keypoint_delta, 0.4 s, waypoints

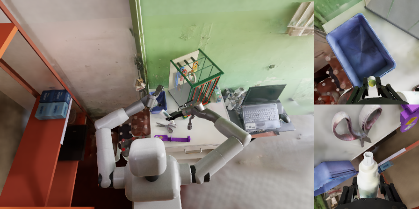R 71 1136 581, -79 61 5, -38 -42 -83, 40. L -11 1102 679, 18 87 46, 91 3 -41, 16. Camera 1241, -1 85 52, 100 1 0

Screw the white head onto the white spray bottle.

R515509500465455471494481545 L496487487494494511525494501
